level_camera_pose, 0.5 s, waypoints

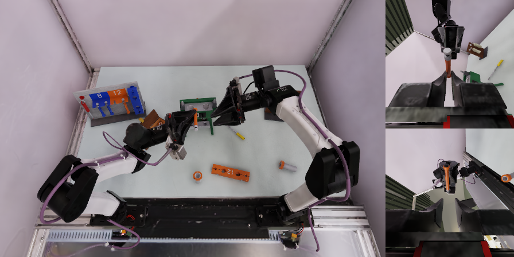R 63 646 422, -96 25 -11, 27 93 -25, 32. L -7 668 448, 94 -23 24, 29 93 -25, 10. Camera 960, -1 86 51, 100 1 0
R516662355404525489527593475032 L498667362594477524529593475010

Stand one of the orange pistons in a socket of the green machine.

L502667363596479521526593475000
